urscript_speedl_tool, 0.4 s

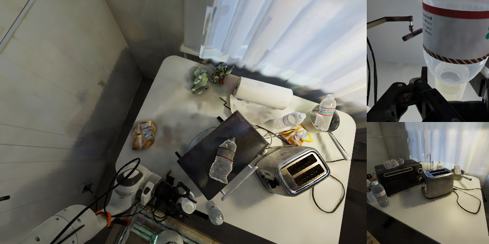R 28 710 -208, 86 -27 -44, 46 0 89, 58. Camera 898, -1 98 21, 100 1 0

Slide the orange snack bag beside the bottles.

speedl(in_tool([-0.090, 0.005, -0.019, -0.04, 0.13, -0.02]), a=5)
rq_move(41)
